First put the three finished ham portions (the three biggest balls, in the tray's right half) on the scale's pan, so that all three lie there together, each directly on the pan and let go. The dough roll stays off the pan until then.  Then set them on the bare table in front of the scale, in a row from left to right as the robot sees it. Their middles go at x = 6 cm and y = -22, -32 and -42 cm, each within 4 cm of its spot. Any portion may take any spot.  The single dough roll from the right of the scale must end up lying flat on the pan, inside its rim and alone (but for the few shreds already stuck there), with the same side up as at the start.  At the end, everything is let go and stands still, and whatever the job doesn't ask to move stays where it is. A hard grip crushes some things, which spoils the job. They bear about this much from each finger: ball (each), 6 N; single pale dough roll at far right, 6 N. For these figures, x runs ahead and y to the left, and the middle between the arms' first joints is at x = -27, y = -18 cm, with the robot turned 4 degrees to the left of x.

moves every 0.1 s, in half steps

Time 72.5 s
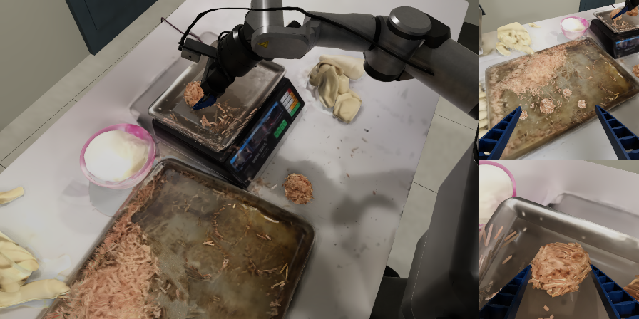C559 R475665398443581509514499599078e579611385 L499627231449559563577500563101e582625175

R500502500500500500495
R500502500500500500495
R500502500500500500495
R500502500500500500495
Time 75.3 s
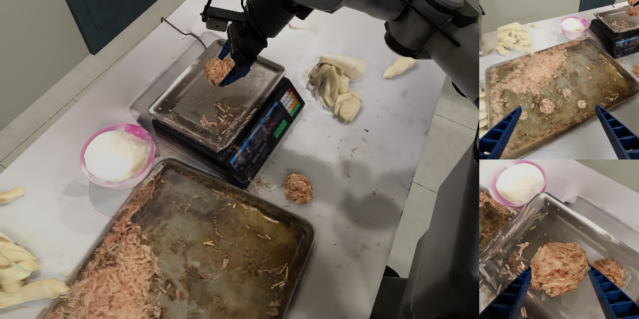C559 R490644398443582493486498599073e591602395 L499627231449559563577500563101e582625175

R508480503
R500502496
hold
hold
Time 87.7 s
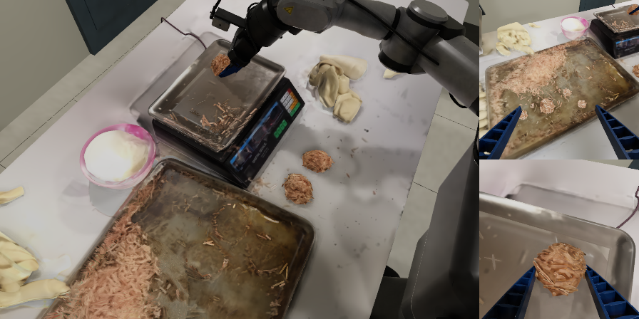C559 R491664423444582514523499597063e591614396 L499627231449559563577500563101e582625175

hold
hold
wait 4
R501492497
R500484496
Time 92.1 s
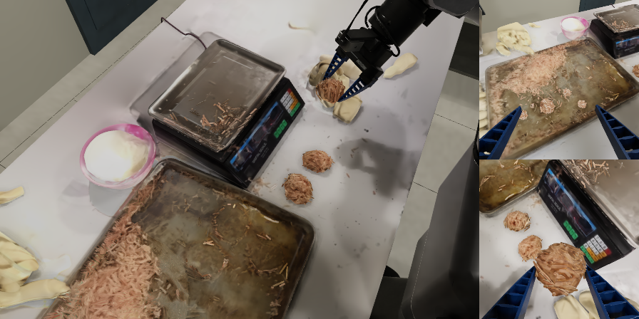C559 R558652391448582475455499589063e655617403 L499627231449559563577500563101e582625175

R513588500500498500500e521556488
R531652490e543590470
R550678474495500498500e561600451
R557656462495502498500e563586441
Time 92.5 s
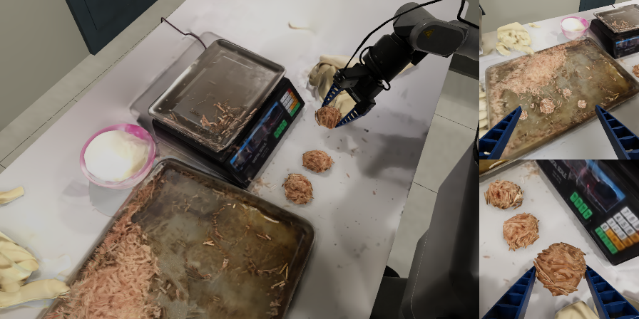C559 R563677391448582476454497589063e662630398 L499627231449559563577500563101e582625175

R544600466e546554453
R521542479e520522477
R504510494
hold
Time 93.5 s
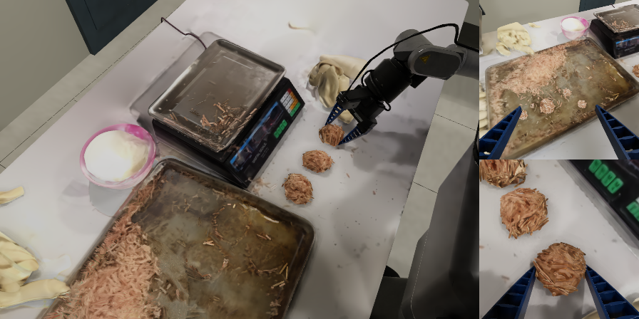C559 R568691386448582475455499589063e667637392 L499627231449559563577500563101e582625175

R498504501498500501518
R498500501498500501518
R498496501500500500510
R498494501
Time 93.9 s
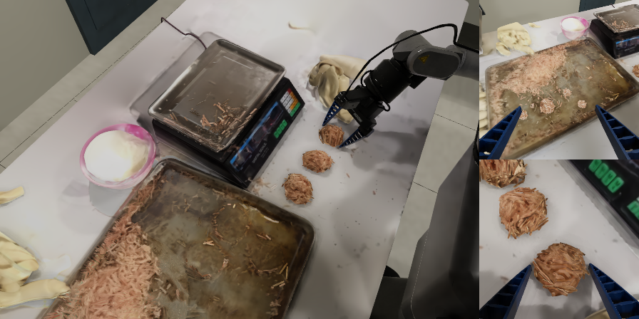C559 R568691386448582475455499589079e667637392 L499627231449559563577500563101e582625175

R500478500
R500462500
R523444511500496500500
R547432520500490500500e531452494
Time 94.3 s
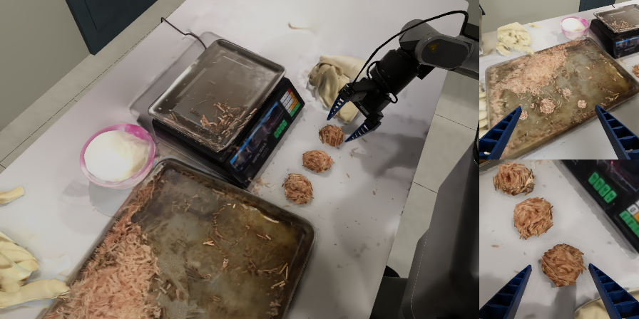C559 R571682386449581472452500588079e669634392 L499627231449559563577500563101e582625175

R557428531503490501500e536446492
R561430531502492499500
R560430529501492497500
R556428529502490499500e521460492
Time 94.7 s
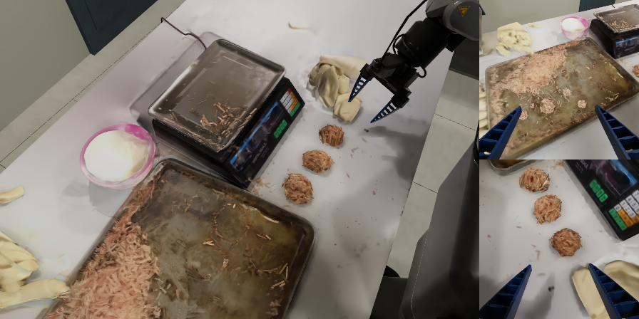C559 R583667391451581468445500583079e674627390 L499627231449559563577500563101e582625175

R531456518e515466495
R511490510
hold
hold
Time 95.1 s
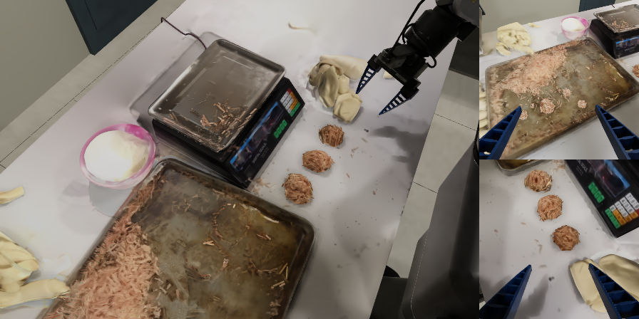C559 R586664393452582468444499583079e675623390 L499627231449559563577500563101e582625175

hold
R503504512502502499500e504498498
R513514540511504499500e508492494
R527526580523506498500e515482489
R548534614531508494500e520474486
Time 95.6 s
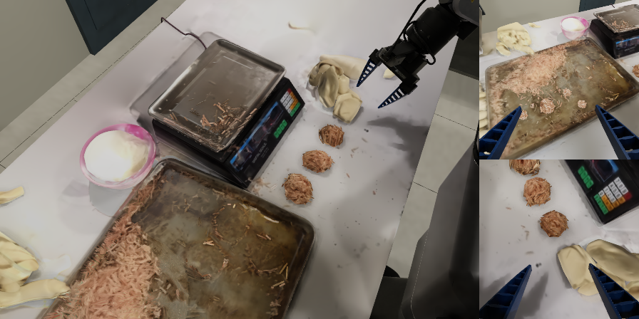C559 R590668405452585479446490583079e677621388 L499627231449559563577500563101e582625175

R573538638539508488500e521466483
R598538650544506481500e522460481
R620532649545502474500e518456482
R632522641543498469500e515456484
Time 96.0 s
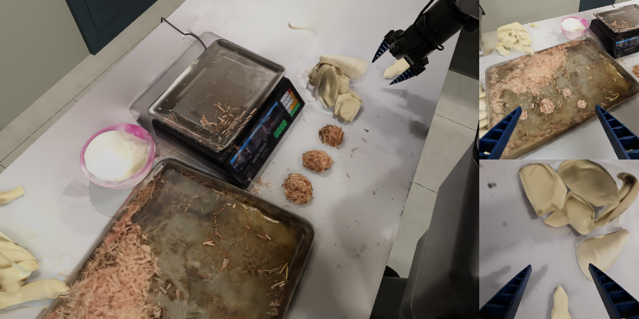C559 R611675436465593509443471577079e682613385 L499627231449559563577500563101e582625175

R633510625539496466500e511458486
R622498603534494468500e507462488
R598494575524494475500e505470491
R561494544514498482500e502482495
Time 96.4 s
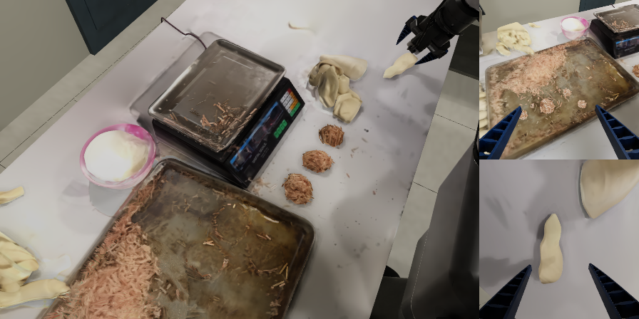C559 R633675455483594528434468567079e683607383 L499627231449559563577500563101e582625175

R524496517505500493500e500492500
R502498504
hold
hold
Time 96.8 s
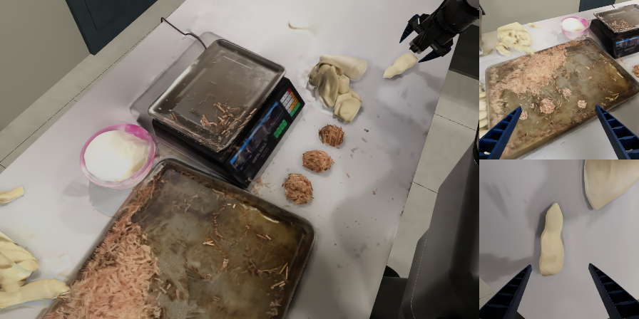C559 R635675456485594530433468567079e683606383 L499627231449559563577500563101e582625175

hold
R502502499496500502500e499500503
R507512497488498503500e493500508
R513522494480496505500e485498516
R513524496474496510500e480498523
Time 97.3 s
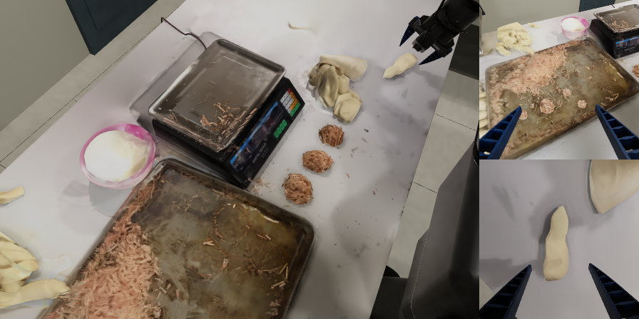C559 R635677455482596522432472568079e682606384 L499627231449559563577500563101e582625175

R513516500474498515500e474498525
R511506508478498519500e473498526
R505494515485496520500e474496524
R504486522492498520500e476496520
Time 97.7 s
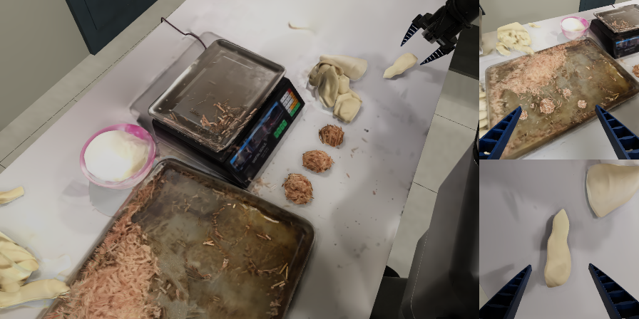C559 R637678456468594506433473569079e676605389 L499627231449559563577500563101e582625175

R502482523497498517500e481496516
R501486517501500511500e489498510
R501494506e496500502
hold
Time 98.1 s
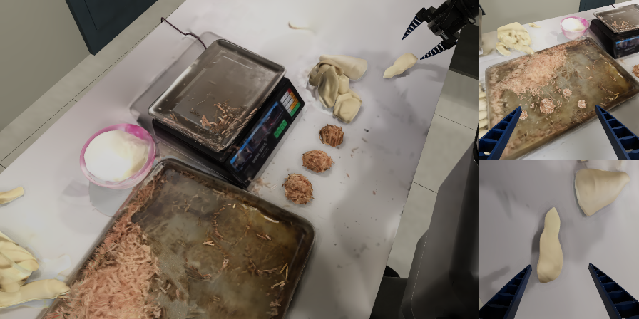C559 R637675459460591505435468569079e674605391 L499627231449559563577500563101e582625175

hold
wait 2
R498512496500500500495
R495524494500502500495
R495528494497502499495
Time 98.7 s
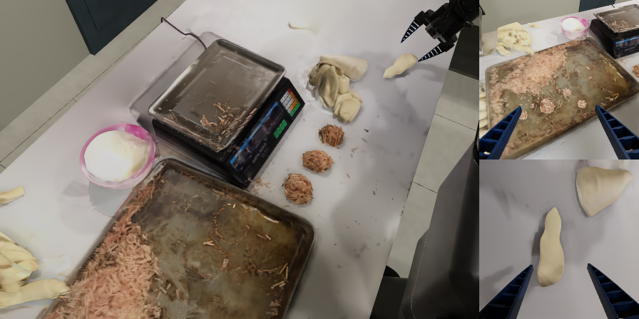C559 R636677459460591505436468569076e674605391 L499627231449559563577500563101e582625175

R495526494497500499495
R494522496500500500495
R493520495500502500495
R496520495500502500495e501492497
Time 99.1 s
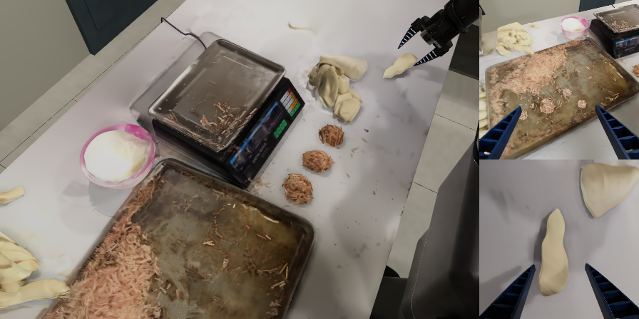C559 R635682458460591505436468570069e675606391 L499627231449559563577500563101e582625175

R497518495500500500495e498492501
R502516495
R501514497500500500495
R499512498500500500495
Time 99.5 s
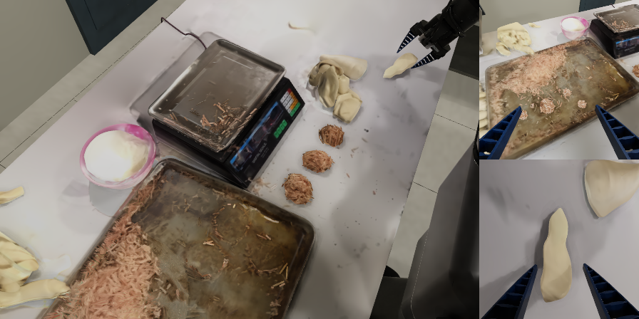C559 R635685458460592505436468570064e674605391 L499627231449559563577500563101e582625175

R497512499500500500495
R497512499
R497510499
R497508499
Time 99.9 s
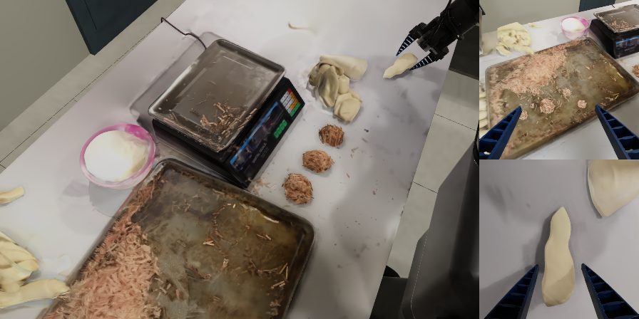C559 R635687457460592505436468570059e674606391 L499627231449559563577500563101e582625175

R498508501
R498508501
R498506501
R498506501
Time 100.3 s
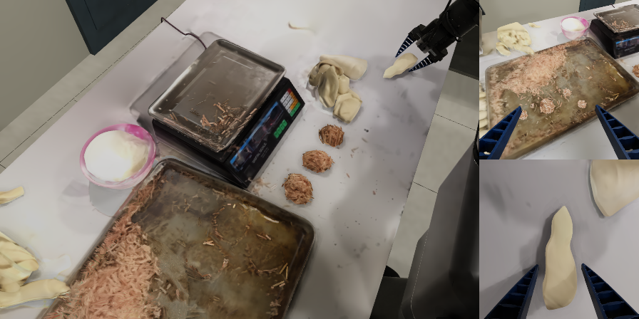C559 R635689457460592505436468570059e674606391 L499627231449559563577500563101e582625175

R498508501
R498506501
R498502501500500500495
R498500501500500500495
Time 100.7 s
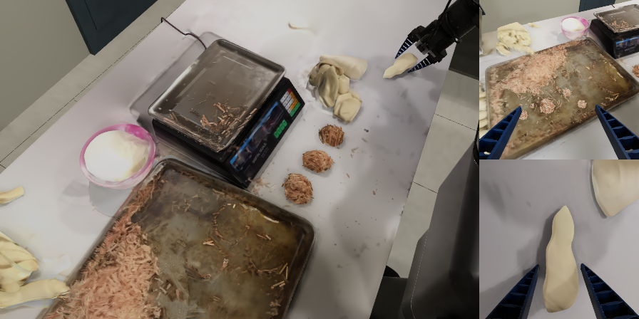C559 R635690457460592505436469570056e674607391 L499627231449559563577500563101e582625175

R498500501500500500495
R498500501500500500495
R498500501500500500495
R500500500500500500495
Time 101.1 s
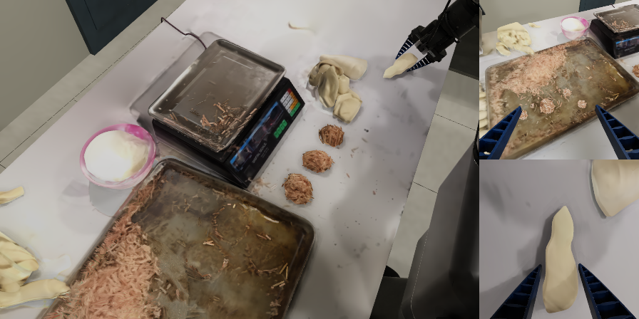C559 R635690457460592505436469570050e674607392 L499627231449559563577500563101e582625175

R500500500500500500495
R500500500500500500495
R500500500500500500495
R500500500500500500495
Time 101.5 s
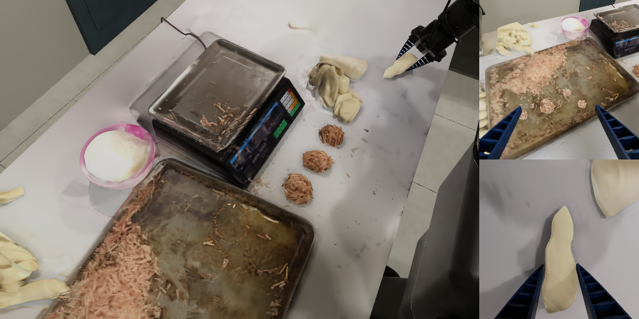C559 R635689457460592505436468570044e674607392 L499627231449559563577500563101e582625175

R500500500500500500495
R500500500500500500495
R500500500500500500495
R500500500500500500495
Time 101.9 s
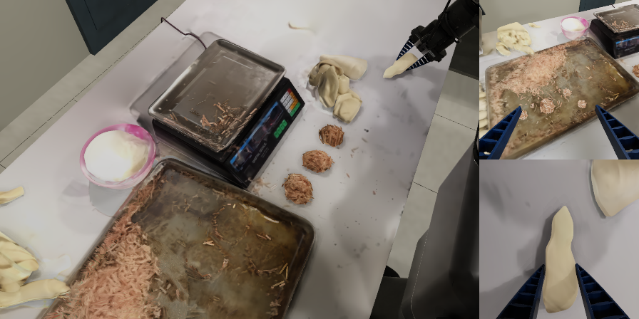C559 R635690457460592505436468570041e674607392 L499627231449559563577500563101e582625175

R500494500500500500508
R500488500
R498490501
hold
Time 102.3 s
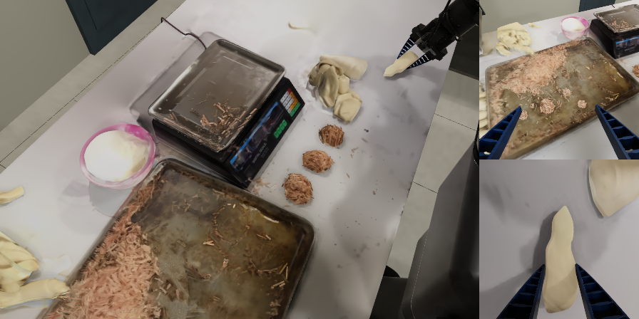C559 R635688458460592505436468570041e674606391 L499627231449559563577500563101e582625175

hold
hold
R499490498
R500478500
R482446495
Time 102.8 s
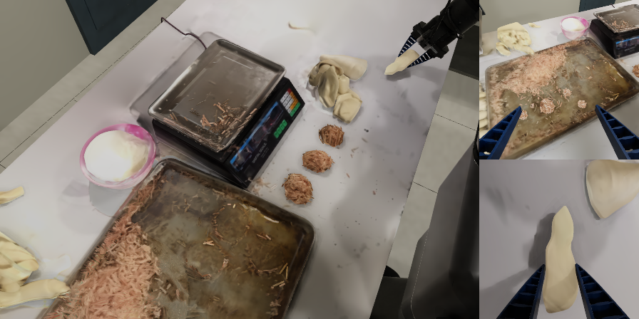C559 R634685457460592505436469571041e674605391 L499627231449559563577500563101e582625175

R466418490
R456404488
R459404489
R459404489
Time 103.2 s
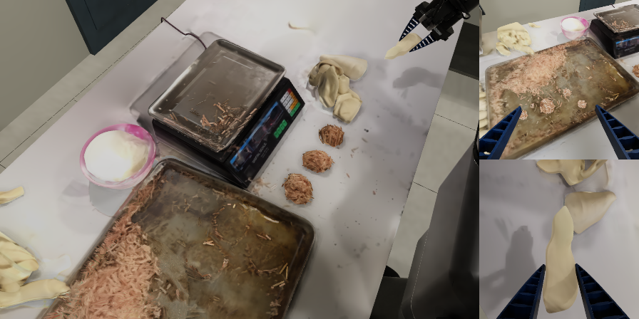C559 R626666454460592504437469571041e675600389 L499627231449559563577500563101e582625175

R456404488
R472442493e493476499
R489480501e496484497
R505502502
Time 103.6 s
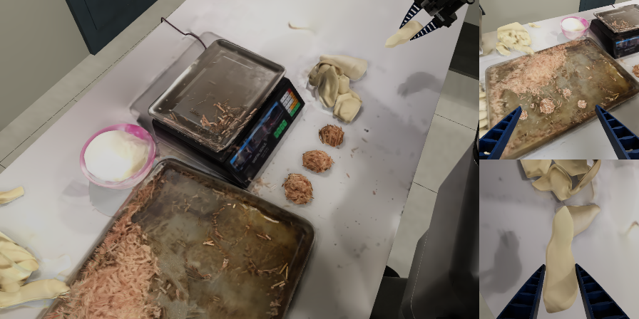C559 R622656453460592505436469570041e674597389 L499627231449559563577500563101e582625175

hold
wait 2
R496500502e502502499
R494502501499502503500e502504499
R490506498497504504500e503508501
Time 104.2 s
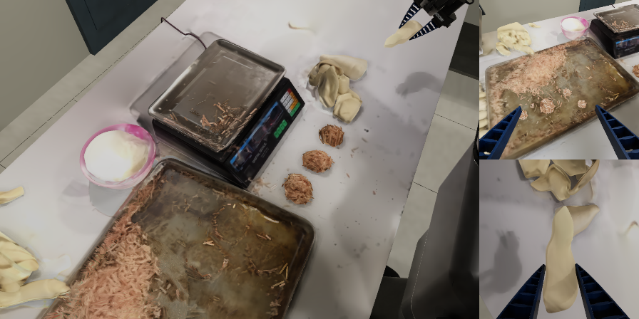C559 R621657453459591505437468571041e674597390 L499627231449559563577500563101e582625175

R487508495495506504500e501512502
R480510494495506504500e502516504
R474512492494506505500e501522506
R469512490493506508500e499524507
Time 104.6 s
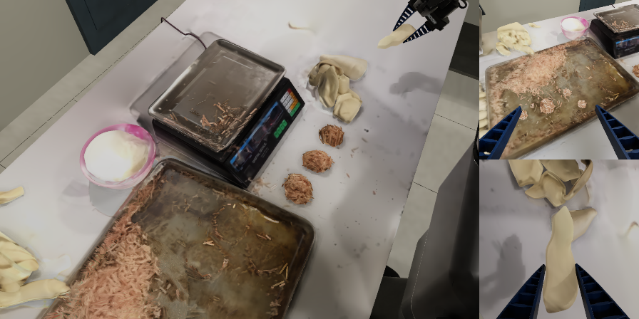C559 R618658452457590504441469575041e673600391 L499627231449559563577500563101e582625175

R463512487491506509500e499526507
R456514486491508509500e495530509
R448512485491508509500e493532512
R441510484491506509500e487534515
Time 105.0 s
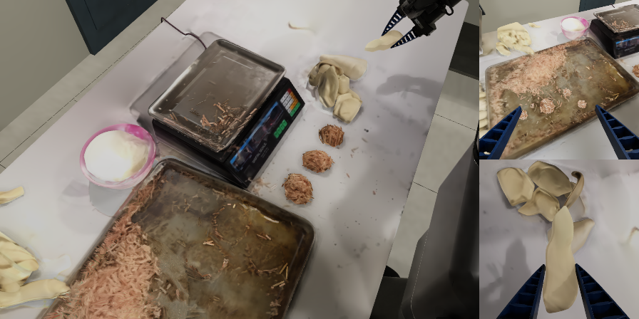C559 R608661450452588500449472581041e672606393 L499627231449559563577500563101e582625175

R433508481489506510500e482534518
R427506477489504510500e478534519
R422502475489504510500e474532519
R416498472489502510500e470530521
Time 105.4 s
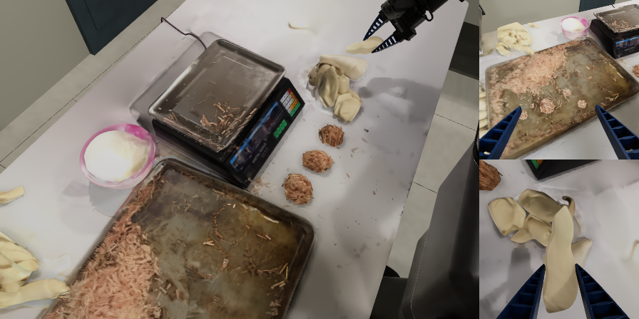C559 R594662445447584496454476586041e668612397 L499627231449559563577500563101e582625175

R410492470491502509500e466528521
R408486469491502509500e461526521
R406480465493500508500e458522522
R405474463495500507500e453516522
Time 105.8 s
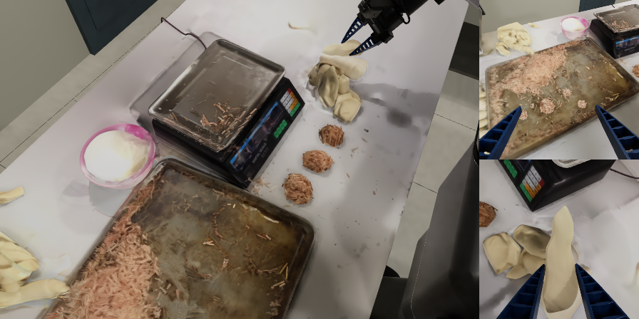C559 R578661440443582492458479588041e661617400 L499627231449559563577500563101e582625175

R405468459495498507500e450512521
R407462458496498506500e448506521
R409456457498498505500e449502518
R412452455499498507500e448496516
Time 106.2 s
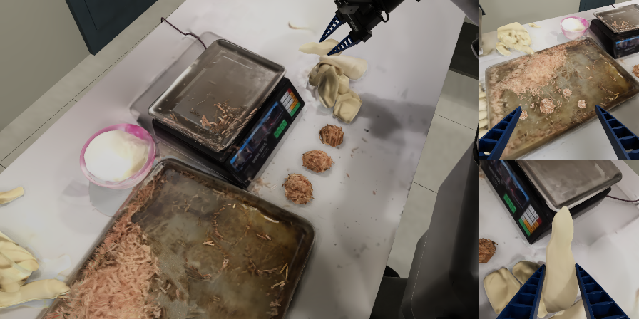C559 R558653432440579490460481590041e650618405 L499627231449559563577500563101e582625175

R419448455501498506500e451492513
R423446455503498505500e451488513
R427444455504498505500e452484510
R435444456504500505500e455482508
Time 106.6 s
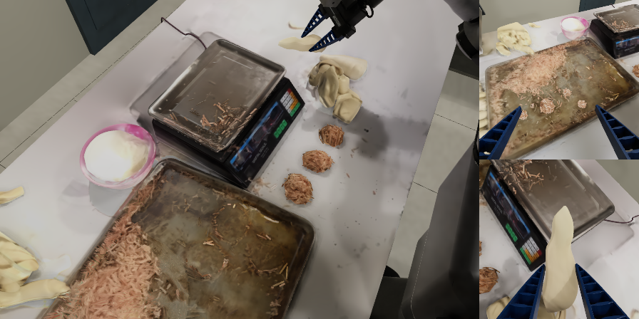C559 R543642423437577491462479590041e640615407 L499627231449559563577500563101e582625175

R442444457505500506500e461480506
R449444458507500505500e464478504
R453446462507500505500e465476501
R459450466507500505500e470476501
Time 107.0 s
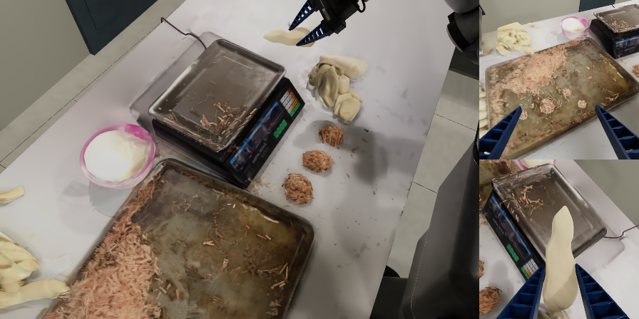C559 R534632416434575495464474590041e633610408 L499627231449559563577500563101e582625175

R467456469504502505500e473478500
R471460472504500505500e478480500
R475466476506500504500e481482498
R482472480e484486499
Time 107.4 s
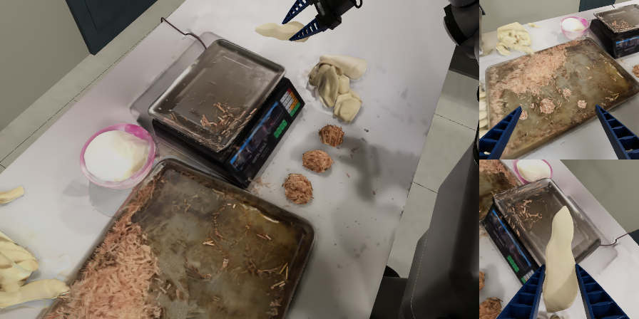C559 R528625412432574499466471589041e629607407 L499627231449559563577500563101e582625175

R488478484504500503500e488490499
R492488493e496494500
R496496495e497498499
hold
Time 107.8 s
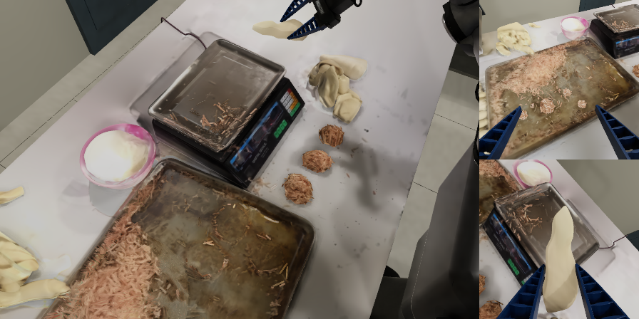C559 R527623410432573499467470589041e628605407 L499627231449559563577500563101e582625175

hold
hold
hold
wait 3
R494510501e493502499
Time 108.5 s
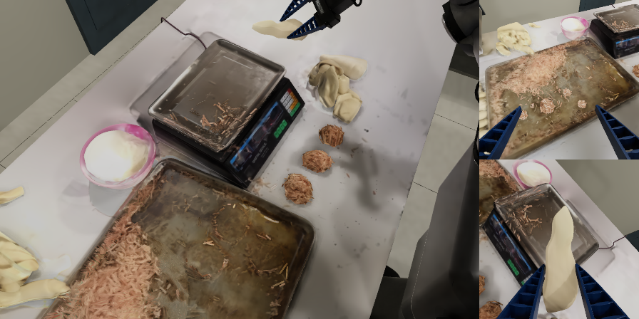C559 R527622410432573500467469589041e626606407 L499627231449559563577500563101e582625175

R471532505497498495500e469508499
R446562508496494487500e436514495
R427588504499490480500e410514488
R419602497506488475500e396508477
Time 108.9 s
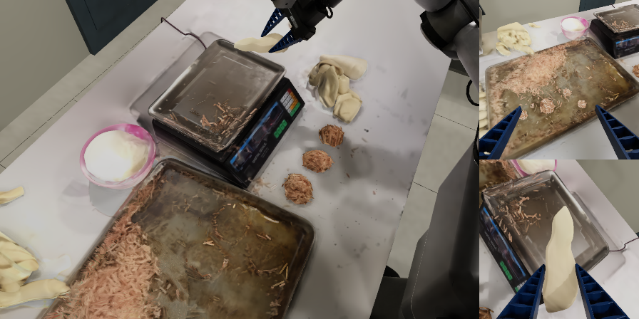C559 R516637412440580497459473587041e614608405 L499627231449559563577500563101e582625175

R421604491513486472500e388498465
R430590493522486472500e393490456
R445566500526488475500e406484452
R461542503524490480500e427482455
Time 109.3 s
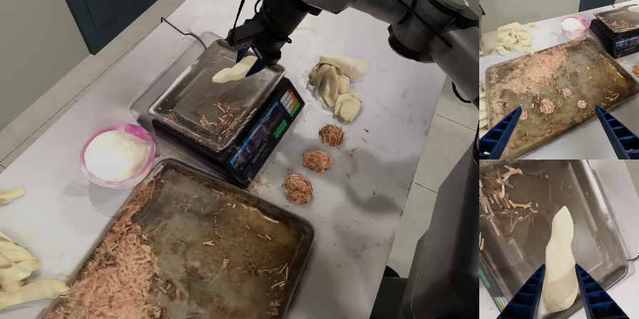C559 R503654411457590505445470578041e595607398 L499627231449559563577500563101e582625175

R478518504516494488500e457486470
R491504504507498497500e482494486
R497498504
hold
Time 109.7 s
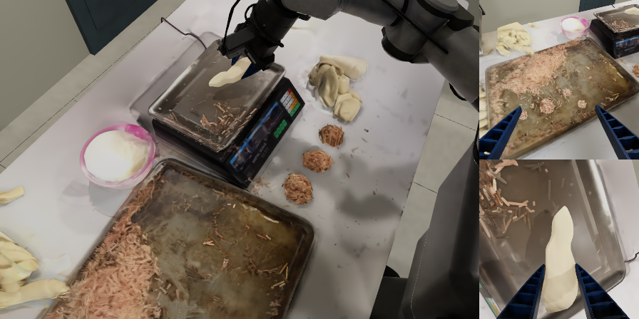C559 R501656412460591509443468576041e590606395 L499627231449559563577500563101e582625175

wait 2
R499512503
R499524503
R503532501
R504532503501502497500
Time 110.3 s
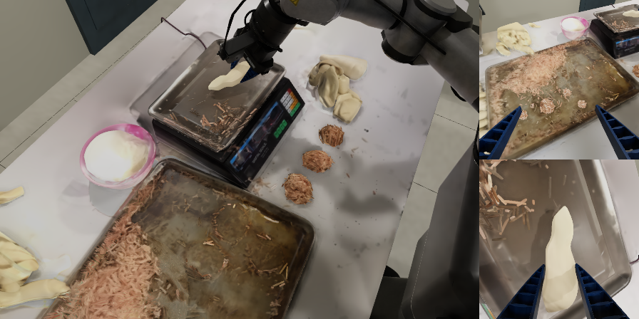C559 R501660412460591509443468576041e591607395 L499627231449559563577500563101e582625175

R504524503e503492501
R500516500e503488501
R503504507502500499522
R502500504500500500522
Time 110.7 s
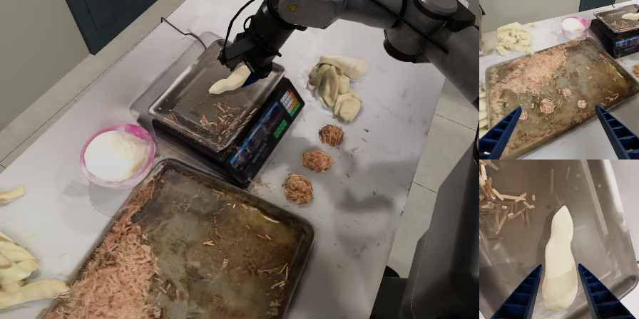C559 R501663412461592509443468576055e591606395 L499627231449559563577500563101e582625175

R501498502500500500512
R500496500
R500480500
R503464501e499468494
